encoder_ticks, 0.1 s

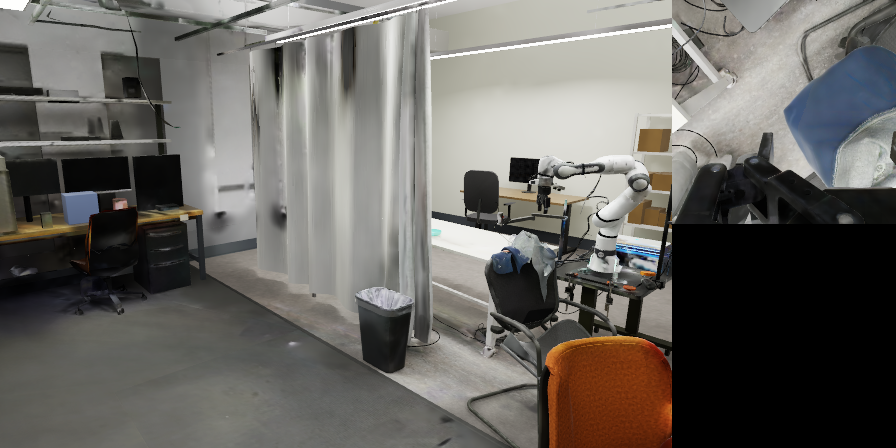R joints -97 -38 45 -127 26 97 -20, -331 262 420, 1 -1 -100, -66 -75 1, 86. Camera -3102 -1090 967, 62 75 -22, 77 -64 0
950,1613,2560,599,2343,3155,1819,86

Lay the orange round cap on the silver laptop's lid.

946,1604,2556,586,2342,3164,1811,86
